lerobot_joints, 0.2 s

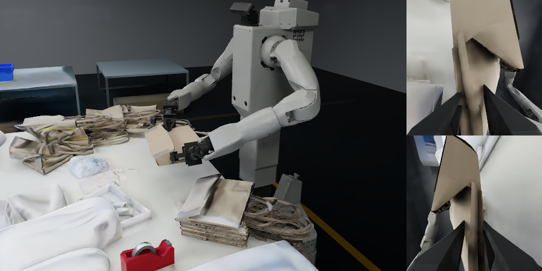R joints -8 -50 33 108 -132 -31 -22, 502 -111 256, 36 80 -48, -19 -44 -88, 33. L joints 52 63 -80 -86 121 54 19, 545 224 254, 3 -88 -48, 0 -48 88, 36. Torso joints -150. Base. Head 0 52. Camera 1182 1758 960, -40 -85 -34, -90 43 0
{"right_j1.pos": -8.1, "right_j2.pos": -50.4, "right_j3.pos": 33.1, "right_j4.pos": 108.3, "right_j5.pos": -132.3, "right_j6.pos": -31.3, "right_j7.pos": -22.2, "right_grip.pos": 36, "left_j1.pos": 51.7, "left_j2.pos": 63.0, "left_j3.pos": -79.7, "left_j4.pos": -86.1, "left_j5.pos": 121.5, "left_j6.pos": 54.0, "left_j7.pos": 19.4, "left_grip.pos": 40, "t1.pos": -150.4, "forward.pos": 0.0, "left.pos": 0.0, "turn_left.pos": 0.0, "pan.pos": 0.0, "tilt.pos": 52.0}

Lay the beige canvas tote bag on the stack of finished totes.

{"right_j1.pos": -8.2, "right_j2.pos": -50.5, "right_j3.pos": 33.1, "right_j4.pos": 108.5, "right_j5.pos": -132.4, "right_j6.pos": -31.3, "right_j7.pos": -22.5, "right_grip.pos": 0, "left_j1.pos": 51.7, "left_j2.pos": 63.0, "left_j3.pos": -79.6, "left_j4.pos": -86.4, "left_j5.pos": 121.8, "left_j6.pos": 53.7, "left_j7.pos": 19.4, "left_grip.pos": 0, "t1.pos": -150.4, "forward.pos": 0.1, "left.pos": 9.9, "turn_left.pos": -0.7, "pan.pos": 0.0, "tilt.pos": 52.0}
